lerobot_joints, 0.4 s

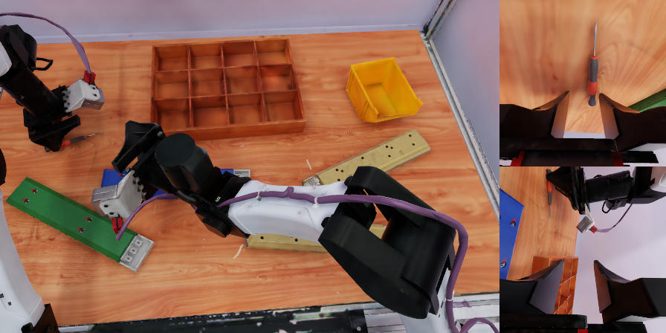R joints 58 123 75 35 -1 -85, 351 194 145, 50 84 -23, 21 14 97, 51. L joints 13 137 115 -70 9 82, 433 410 20, -1 -17 -98, -93 -36 7, 50. Camera 7 -1 697, 46 -2 -89, -1 -100 2
{"right_j1.pos": 57.8, "right_j2.pos": 122.6, "right_j3.pos": 75.1, "right_j4.pos": 34.5, "right_j5.pos": -1.5, "right_j6.pos": -84.6, "right_grip.pos": 57, "left_j1.pos": 12.9, "left_j2.pos": 136.6, "left_j3.pos": 114.9, "left_j4.pos": -70.4, "left_j5.pos": 9.4, "left_j6.pos": 81.8, "left_grip.pos": 57}

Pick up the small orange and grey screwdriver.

{"right_j1.pos": 57.8, "right_j2.pos": 122.6, "right_j3.pos": 75.1, "right_j4.pos": 34.5, "right_j5.pos": -1.5, "right_j6.pos": -84.6, "right_grip.pos": 57, "left_j1.pos": 11.6, "left_j2.pos": 130.0, "left_j3.pos": 105.2, "left_j4.pos": -63.4, "left_j5.pos": 9.5, "left_j6.pos": 79.3, "left_grip.pos": 56}
